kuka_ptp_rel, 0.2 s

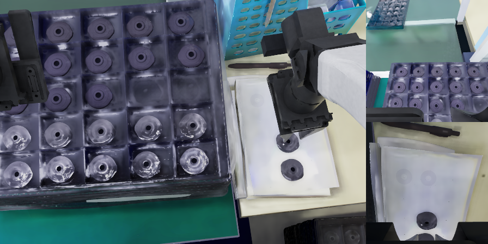R joints 3 107 62 -42 0 0, 278 -194 84, 4 0 -100, 6 -100 0, 26. L joints -1 71 72 -41 -1 1, 337 211 334, 77 1 -64, -1 -100 -3, 73. Camera 97 19 848, 29 -3 -96, -11 -99 0

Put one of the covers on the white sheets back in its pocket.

R: PTP_REL {A1 0.05, A2 0.06, A3 0.00, A4 -0.01, A5 0.00, A6 0.04}
R: GRIP(26.0)
